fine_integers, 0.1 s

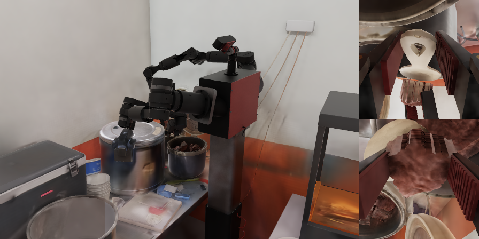R 532 -228 268, -24 -16 -96, 40 -92 5, 51. L 417 -155 229, 55 -46 -69, 55 83 -12, 31. Camera -763 1386 1045, 55 -76 -34, -81 -59 0
53197,-22836,26819,29461,6017,-4026,5086,41678,-15508,22853,6230,22956,-4271,3144

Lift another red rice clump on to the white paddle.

53194,-22848,26829,29458,6021,-4031,5039,42182,-15853,23041,6264,22960,-4303,0
